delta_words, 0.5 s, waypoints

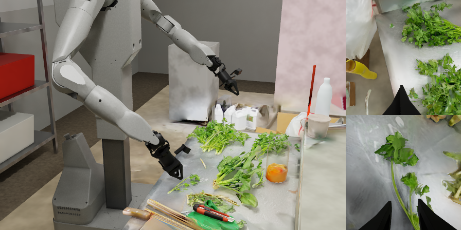R 25 838 1535, 47 86 22, 42 1 -91, 31. L 358 659 2158, 60 70 -39, -55 1 -83, 0. Base. Head -17 66. Camera 893, 0 34 94, 100 0 0

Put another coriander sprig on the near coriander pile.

R right 32 down 33 away 11 ccw 2 tipright 1 open 1 L right 0 tipaway 0 B500500500
